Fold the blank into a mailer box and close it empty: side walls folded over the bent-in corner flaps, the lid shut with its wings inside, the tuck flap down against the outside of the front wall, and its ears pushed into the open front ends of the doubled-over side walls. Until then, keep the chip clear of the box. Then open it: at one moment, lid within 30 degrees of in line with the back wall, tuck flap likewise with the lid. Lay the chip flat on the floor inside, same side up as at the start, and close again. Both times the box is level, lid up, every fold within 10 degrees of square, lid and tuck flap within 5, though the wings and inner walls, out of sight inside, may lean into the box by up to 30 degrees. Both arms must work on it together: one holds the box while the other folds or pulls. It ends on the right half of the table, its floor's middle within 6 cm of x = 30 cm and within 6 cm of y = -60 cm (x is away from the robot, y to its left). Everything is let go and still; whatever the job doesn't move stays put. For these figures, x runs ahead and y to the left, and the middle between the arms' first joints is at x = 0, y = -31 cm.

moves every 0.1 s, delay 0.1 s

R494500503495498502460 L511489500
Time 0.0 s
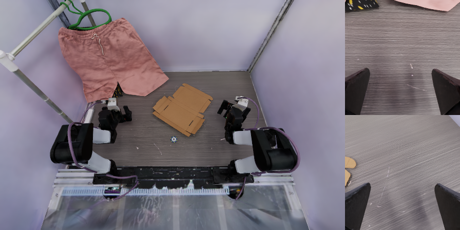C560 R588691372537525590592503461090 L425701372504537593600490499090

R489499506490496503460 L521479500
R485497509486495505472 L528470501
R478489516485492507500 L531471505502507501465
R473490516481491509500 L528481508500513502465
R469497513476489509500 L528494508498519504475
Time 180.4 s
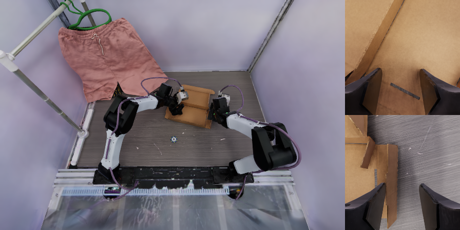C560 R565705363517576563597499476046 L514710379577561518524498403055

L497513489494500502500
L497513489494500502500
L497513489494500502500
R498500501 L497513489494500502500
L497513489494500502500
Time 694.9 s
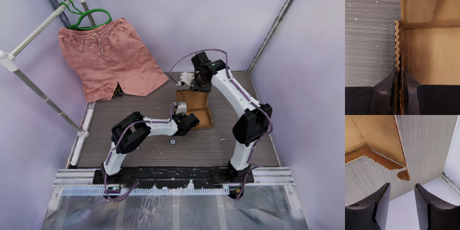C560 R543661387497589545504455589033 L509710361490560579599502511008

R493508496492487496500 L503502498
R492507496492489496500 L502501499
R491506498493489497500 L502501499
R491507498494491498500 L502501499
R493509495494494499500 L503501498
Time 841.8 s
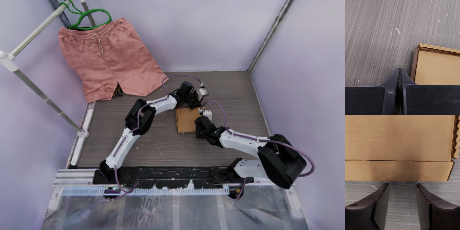C560 R542709340497577563600498508035 L546708385583552521524500403000

R499498509
R498496510
R497495512
R496494513
R495492514
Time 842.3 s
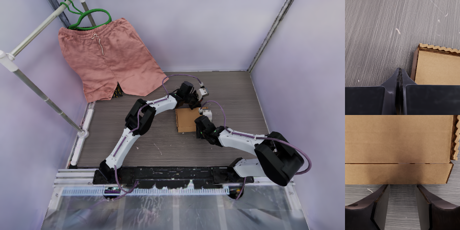C560 R544711341499578562600496506035 L546708386583552521524500403000

R494491515
R493492515
R492492515
R492492513
R492492510
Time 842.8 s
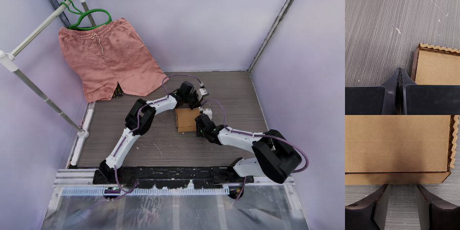C560 R544711344500578563600496506035 L546708386583552521524500403000

R492492509
R492492508
R492492508
R493492507
R495494504
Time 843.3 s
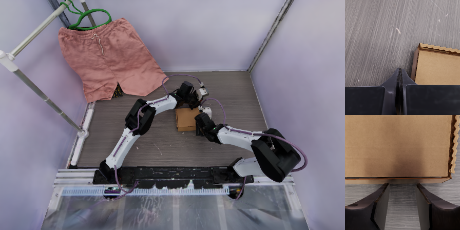C560 R542709346498577564600497507035 L546708386583552521524500403000

R498498501
hold
hold
hold
R500496503507501500500
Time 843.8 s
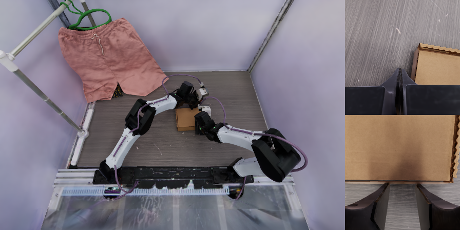C560 R542709346497577564600498508035 L546708386583552521524500403000

R499493507515502501500
R500495504517502501500
R502498500516501500500
R503499497513501500500
R503499498511501500500
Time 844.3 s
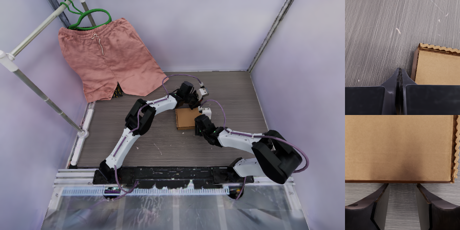C560 R541709347496570572600498507035 L546708386583552521524500403000

R504498499509501500500
R504498499507501500500
R504498499505501499500
R504499498504501499500
R504500497503501499500
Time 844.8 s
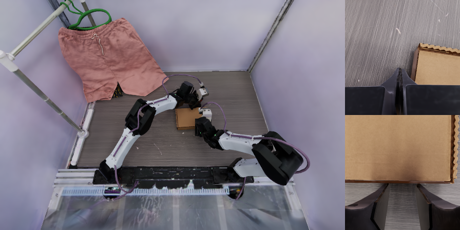C560 R541708347495566575600498507035 L546708386583552521524500403000

R504501497503501499500
R503501497
R502500498
hold
hold
